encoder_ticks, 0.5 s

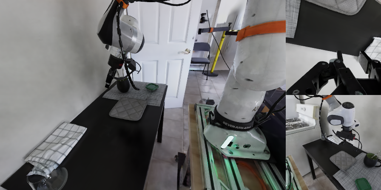R joints -18 8 10 -134 45 159 -69, 586 -70 188, 41 22 -89, -36 93 7, 31. Camera 212 417 479, 28 -80 -54, -95 -30 -4
1841,2135,2161,518,2562,3859,1257,31

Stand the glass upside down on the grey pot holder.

1886,2127,2252,527,2675,3741,1000,31
